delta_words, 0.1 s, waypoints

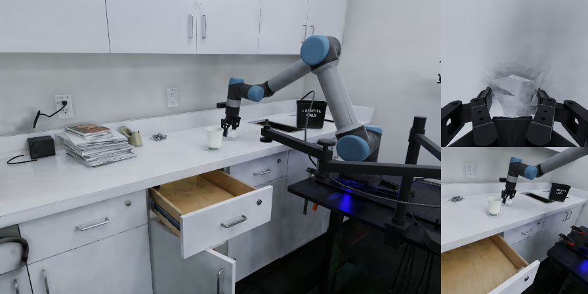R 52 418 1601, -11 99 6, 68 3 73, 54. Camera 457, 0 30 95, 100 -1 0

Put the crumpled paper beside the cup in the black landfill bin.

R up 15 away 1 tipleft 1 close 40
